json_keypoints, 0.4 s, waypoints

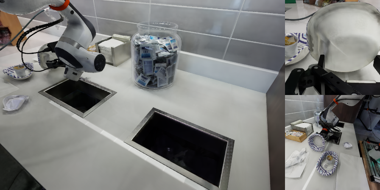R 576 185 62, -4 98 -21, 100 4 0, 83. Camera 233 -598 389, 66 45 -60, 58 -82 1
{"arm": {"points": [580.4, 68.1, 86.4, 524.4, 183.4, 61.7, 627.3, 187.4, 61.7]}}

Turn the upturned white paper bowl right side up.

{"arm": {"points": [580.0, 55.0, 71.1, 523.4, 166.8, 34.7, 626.0, 171.5, 34.3]}}
